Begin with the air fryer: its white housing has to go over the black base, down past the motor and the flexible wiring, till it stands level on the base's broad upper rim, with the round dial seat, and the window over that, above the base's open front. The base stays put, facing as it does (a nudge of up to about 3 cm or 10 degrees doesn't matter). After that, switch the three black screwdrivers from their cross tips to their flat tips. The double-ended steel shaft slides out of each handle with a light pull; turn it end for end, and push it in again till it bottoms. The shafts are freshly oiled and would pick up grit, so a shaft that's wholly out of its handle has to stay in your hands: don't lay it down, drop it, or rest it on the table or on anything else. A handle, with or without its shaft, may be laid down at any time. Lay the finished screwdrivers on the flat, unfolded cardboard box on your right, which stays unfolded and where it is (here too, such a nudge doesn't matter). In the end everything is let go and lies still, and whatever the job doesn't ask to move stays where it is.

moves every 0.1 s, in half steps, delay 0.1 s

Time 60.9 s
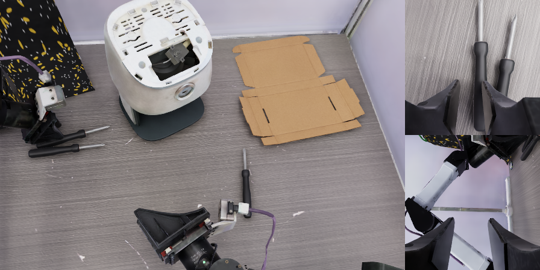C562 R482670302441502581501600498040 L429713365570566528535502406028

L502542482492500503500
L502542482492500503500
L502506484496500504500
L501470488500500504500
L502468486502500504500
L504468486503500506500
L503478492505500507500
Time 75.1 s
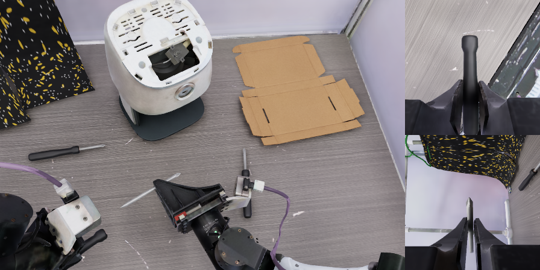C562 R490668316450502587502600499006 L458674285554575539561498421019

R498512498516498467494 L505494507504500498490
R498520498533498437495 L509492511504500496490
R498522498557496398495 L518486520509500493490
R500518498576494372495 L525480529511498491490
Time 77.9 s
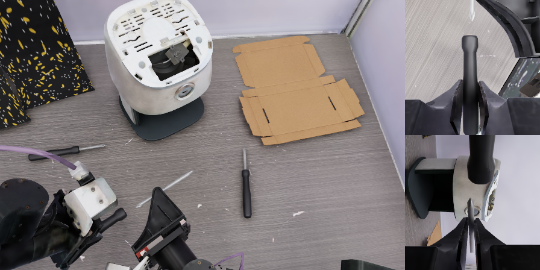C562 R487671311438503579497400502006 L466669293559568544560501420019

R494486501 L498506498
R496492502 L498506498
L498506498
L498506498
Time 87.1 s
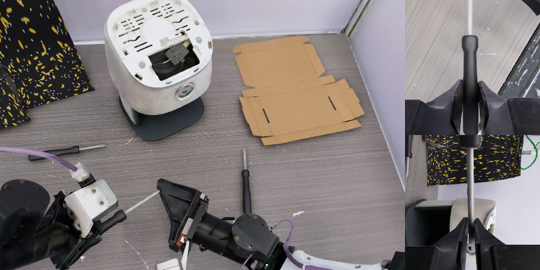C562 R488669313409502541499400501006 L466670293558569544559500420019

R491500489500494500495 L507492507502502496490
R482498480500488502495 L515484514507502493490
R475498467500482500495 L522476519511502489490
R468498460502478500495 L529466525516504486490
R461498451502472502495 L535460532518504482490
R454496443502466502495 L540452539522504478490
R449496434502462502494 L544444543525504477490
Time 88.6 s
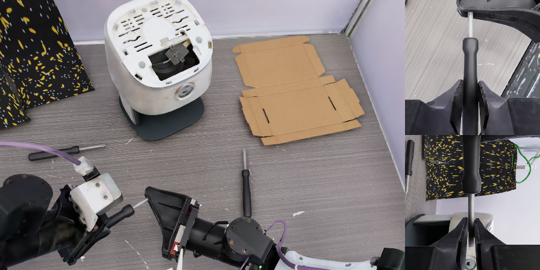C562 R483668308405499532501400500006 L470668295562564544558500419019

R437502411500456498495 L547424553535502472490
R439500411500456498495 L548424554537504470490
R441500411500456498495 L548422554537504470490
R441500411500454496495 L548422554537504470490
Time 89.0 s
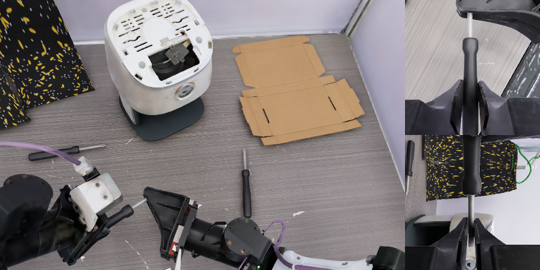C562 R482669308405499533501400501006 L469668295562565544558500419019

R441498411500454498495 L550422554537504470490
R441500411500454496495 L548422554537504470490
R441500411500454496495 L548422554537504470490
R420500399500462498495 L541432547533502473490
R400498386500470498495 L532442538526502479490
R423500417500486498495 L514466520517500490490
R457492455502498498494 L505482507509500495490
R482482482504502500494 L507486507509502495490
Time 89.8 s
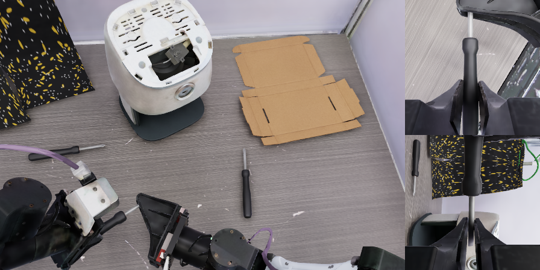C562 R479672306408502539500400503006 L466671293558569543560499420019

R498482504506508499494 L500496502502500500490
R498482502506506499494 L500496504504500498523
R494482499506504499494 L502496504504500498523
R494482499506502499494 L502496504504500498522
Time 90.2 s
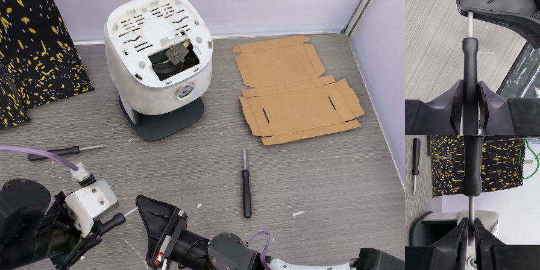C562 R479672306408502540499400503006 L466671292558570542560499420019

R494472497508502505495
R492464497507500507495 L496502498
R492460497509500509495 L496504498
R492462497509500509495 L496504498
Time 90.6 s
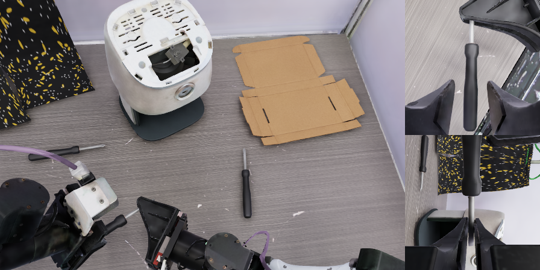C562 R479675306409506541495400504006 L467670293559568544560500420041

R505470507507498509495 L486498484495502506500
R516482516505496509495 L475490471491502509500
R563522535492510497495 L465468466491502509500
R601562547479522486495 L462450464493504507500
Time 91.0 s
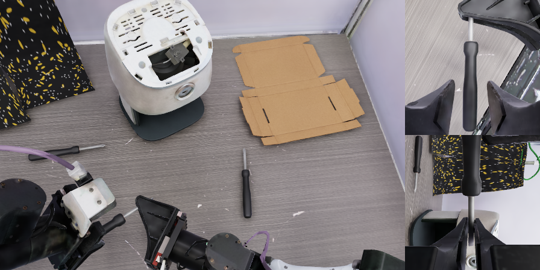C562 R479672306409504541496400502006 L466668292559568544560500420041

R653590537463540472495 L469454474496502504500
R681608520448552464495 L478468483498502502500
R684598510437556473495 L486494484496502504500
R680594514428556482495 L491508487493504505500
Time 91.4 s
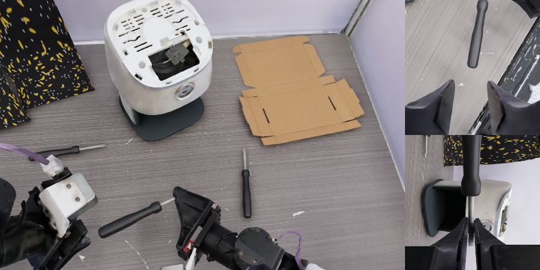C562 R496675312416512552492401510006 L462658291560566546561501420041

R669604533414558493495 L493512489493504505500
R660614544401558501495 L495510489495504506500
R651610553396560511495 L495510491496504504500
R637582557397560521495 L495510493496504504500
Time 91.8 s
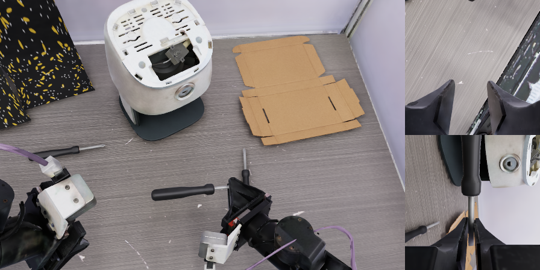C562 R526679320437530572504409541006 L462658290559567545560501420041

R627560568406564532495 L497508494496504504500
R621558575410568536495 L498506496
R599570587413572541495 L500504496
R582576597419578543495
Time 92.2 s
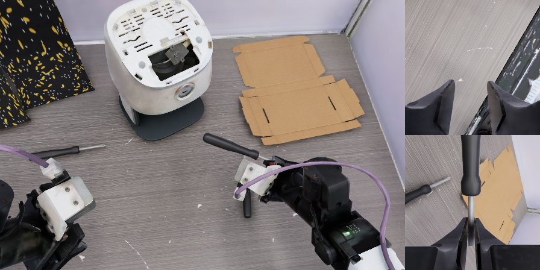C562 R549683336461552576535432564006 L461658289559568544559500419041

R553582604423580544495
R540586609425584544495
R536588609425588542495
R537588605425590540495
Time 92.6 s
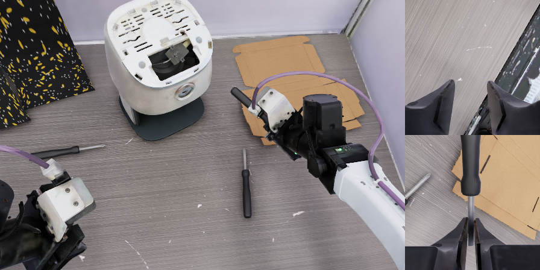C562 R556692357476571567569464563006 L461659289559568543559500419041

R539582601432584535495
R538576595436578531495
R530570576451558525495
R524568561462544520495
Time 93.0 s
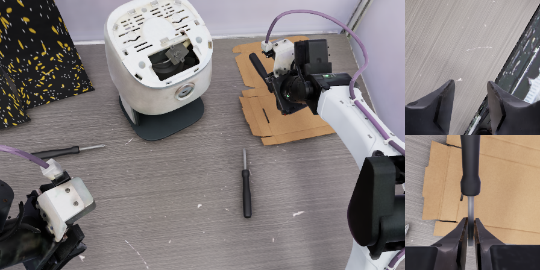C562 R560699381486582556592489539006 L461659289559568543559500419041

R519572532470530513495
R513572526477520510495
R512578519481514506495
R512582517483510504495
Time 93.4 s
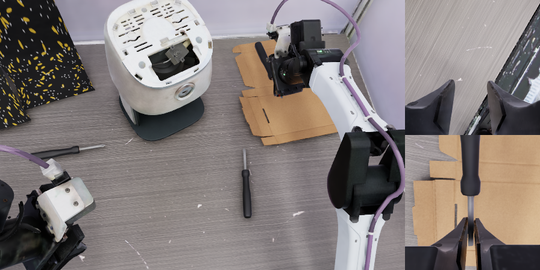C562 R561705393488585552596497527006 L461659289559568543559500419041

R510586517485508504495
R508588515486508502495
R509578509486508502495
R510566503488506503495
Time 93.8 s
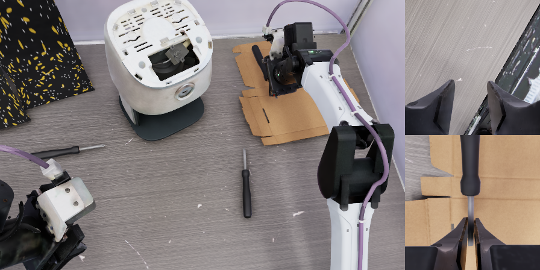C562 R560712397488586550596498526006 L461659289559568543559500419041

R509548495488506503495
R509534489490506503495
R509528489490506503495
R510530485490504503495
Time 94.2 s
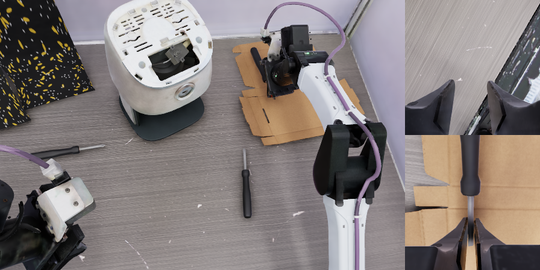C562 R560717399489586549597498525006 L461659289559568543559500419041

R510530485490504503495
R510530485490504503495
R510530485490504503495
R509528487490504503495
R509520489492504501495
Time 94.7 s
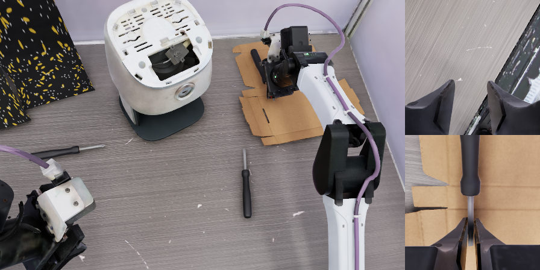C562 R560718399489587549597499525006 L461659289559568543559500419041

R507508493
R503508492
R503508492
R503508492
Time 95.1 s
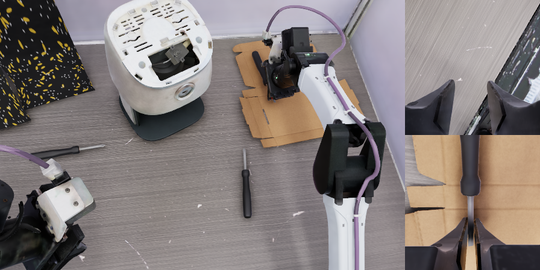C562 R561720398489587547597500523006 L461659289559568543559500419041

R503508492
R503508494
R501508494
R501508494
R501508494
R501508494
R501508494
R501508494
R501508494
R501508494
R501506494
R501508494
R501508494498498500516
R501508494498498500516
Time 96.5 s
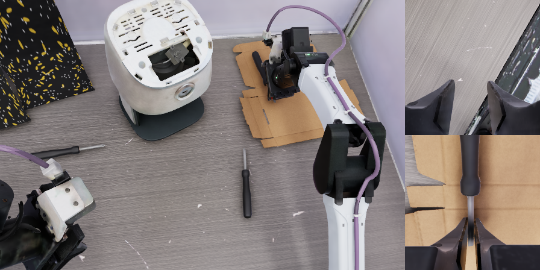C562 R561720398489588547597500523006 L461658289559568543559500419041

R501508494498498500514
R505508494
R505508494
R505506494
